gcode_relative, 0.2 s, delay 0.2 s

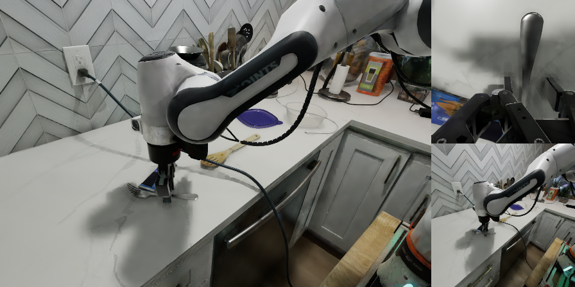R 488 401 16, -3 -1 -100, -80 60 2, 38. Camera 59 606 464, 65 -54 -53, -61 -79 5

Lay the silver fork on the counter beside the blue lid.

G91 G1 X0.5 Y-0.2 Z-5.2 A0.0 B0.0 C0.0 S37.6
